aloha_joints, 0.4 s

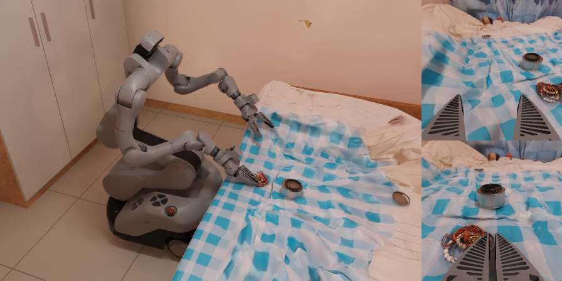R joints -62 -12 -28 -121 29 -42 -44, 535 -80 34, 83 -1 -56, -1 -100 0, 11. L joints 66 32 -14 -139 -40 69 -3, 526 228 140, 75 -28 -60, -34 -94 0, 119. Base. Camera 758 -1527 1274, -25 79 -56, 95 30 0
[1.149, 0.564, -0.241, -2.433, -0.696, 1.199, -0.046, 0.99, -1.085, -0.218, -0.494, -2.120, 0.505, -0.729, -0.768, 0.09, 0.000, 0.000, 0.000]

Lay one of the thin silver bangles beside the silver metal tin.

[1.149, 0.564, -0.241, -2.433, -0.696, 1.199, -0.046, 0.99, -1.095, -0.195, -0.484, -2.105, 0.464, -0.725, -0.735, 0.10, 0.000, 0.000, 0.000]
